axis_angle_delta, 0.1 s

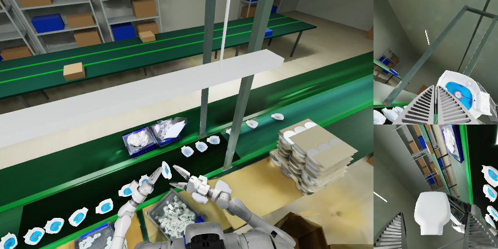R 435 117 286, 53 85 1, -37 24 -90, 119. L 497 201 262, 63 -68 38, -74 -35 58, 3. Camera -113 58 1300, 69 -5 -72, -9 -100 -2

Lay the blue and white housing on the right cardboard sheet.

right position: 1.8 1.8 0.6; rotation: -0.22 0.44 0.87 0.5; gripper: 12.0
left position: 0.0 0.0 0.0; rotation: 0.87 -0.02 -0.50 0.1; gripper: 0.0
